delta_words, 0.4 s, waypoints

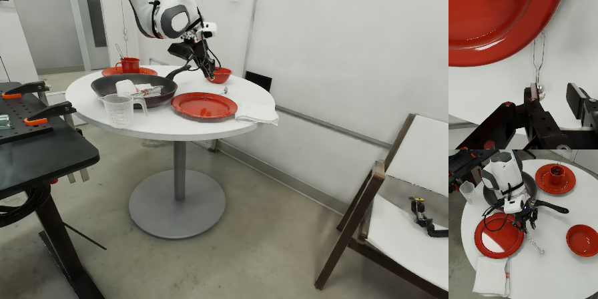R -39 249 989, 36 88 32, -65 -1 76, 36. Camera 340, 6 53 85, 99 -11 0

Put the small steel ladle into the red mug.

R right 21 down 16 away 7 ccw 2 tipright 1 close 1
